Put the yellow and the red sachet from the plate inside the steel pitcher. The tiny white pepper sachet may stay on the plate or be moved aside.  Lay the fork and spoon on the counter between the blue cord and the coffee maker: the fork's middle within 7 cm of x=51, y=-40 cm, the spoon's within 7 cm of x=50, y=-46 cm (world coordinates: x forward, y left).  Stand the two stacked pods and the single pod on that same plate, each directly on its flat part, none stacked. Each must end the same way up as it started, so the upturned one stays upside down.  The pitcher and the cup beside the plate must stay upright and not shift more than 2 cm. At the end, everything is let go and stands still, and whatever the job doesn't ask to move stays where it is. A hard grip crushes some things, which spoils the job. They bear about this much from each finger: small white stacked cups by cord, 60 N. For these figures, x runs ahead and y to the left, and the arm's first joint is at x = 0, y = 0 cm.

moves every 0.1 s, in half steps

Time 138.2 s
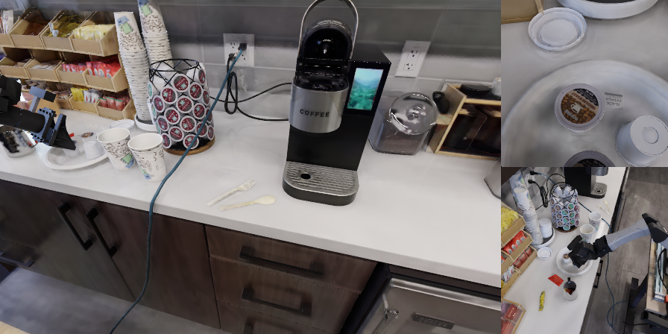C536 R353606423542566563584498446047

hold
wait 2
R498500498500500500519
R498498498500500500519
R498498500500500500512
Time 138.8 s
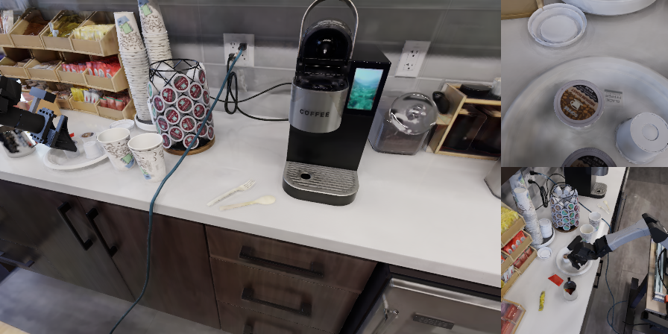C536 R352607422541567562584498446067

R500496502
R500472506508500500500
R500450510512500500500
R500422510518500502500
R500392512522500502500
R500384508522500502500
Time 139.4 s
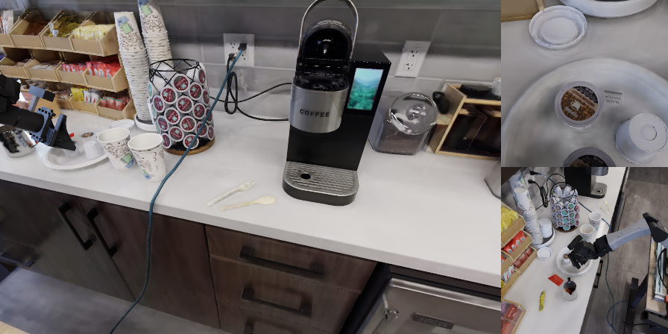C536 R352604422541566563584499447065

R500384504520500502500
R504402486512500500500
R507420470506500500500
R509432450502500498500
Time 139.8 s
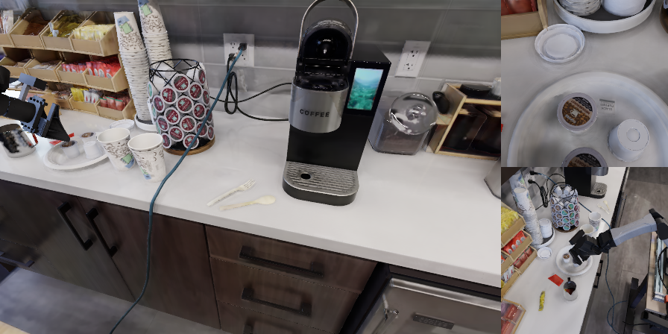C536 R353596419541566564585500447065

R511438440500500498500
R509440456
R509440464506500500500
R509442466506500500500
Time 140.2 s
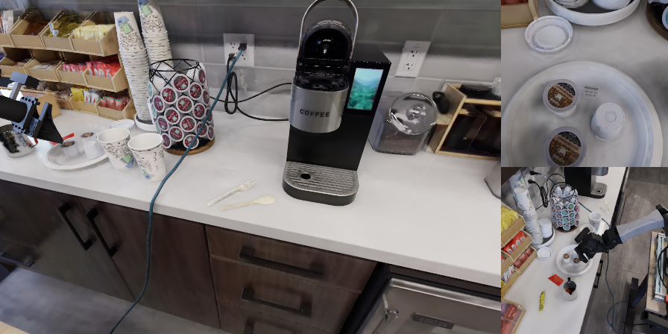C536 R354593411541568561585497447065

R509446464
R507446472506502500500
R504450482508500500500
R506452486508502500500
